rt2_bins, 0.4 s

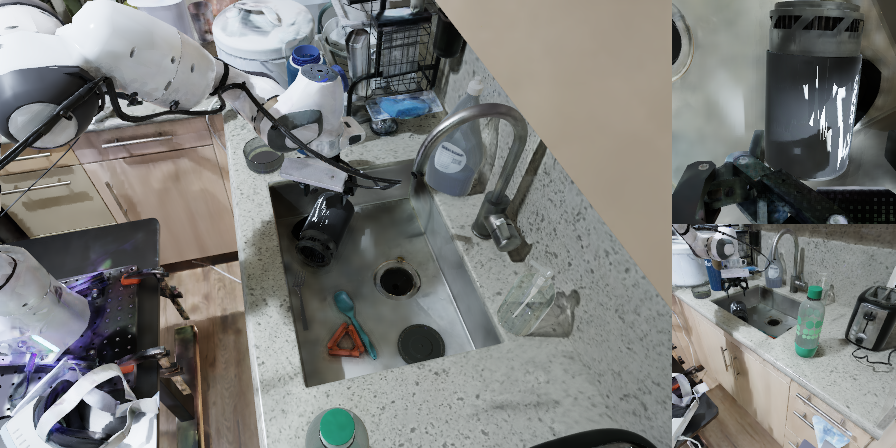R 630 137 11, 1 -1 -100, -83 55 -2, 88. Camera 472 -564 822, 16 60 -79, 97 -25 0

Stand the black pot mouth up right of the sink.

0 127 128 128 128 128 128 1
